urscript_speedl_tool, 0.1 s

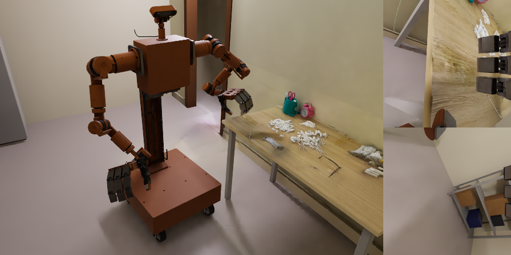R -257 970 1148, 46 80 -39, 70 -6 71, 114, tips -129 -30 147, -226 -162 111, -205 -196 107, -176 -221 95. L 324 939 1988, 17 98 -8, 97 -18 -13, 69, tips -133 55 132, -161 132 128, -139 161 124, -111 184 113. Base. Camera 987, 0 47 88, 100 0 0

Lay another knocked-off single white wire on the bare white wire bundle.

speedl(in_tool([0.000, 0.000, 0.000, 0.00, 0.00, 0.00]), a=5) # right
rq_move(0) # right
set_thumb([0.000, 0.000, 0.000]) # right
set_index([0.000, 0.000, 0.000]) # right
set_middle([0.000, 0.000, 0.000]) # right
set_ring([0.000, 0.000, 0.000]) # right
speedl(in_tool([-0.218, 0.039, -0.036, 0.44, 0.12, 0.42]), a=5) # left
rq_move(112) # left
set_thumb([0.000, 0.000, 0.000]) # left
set_index([0.000, 0.000, 0.000]) # left
set_middle([0.000, 0.000, 0.000]) # left
set_ring([0.000, 0.000, 0.000]) # left
set_base([0.000, 0.000, 0.01])
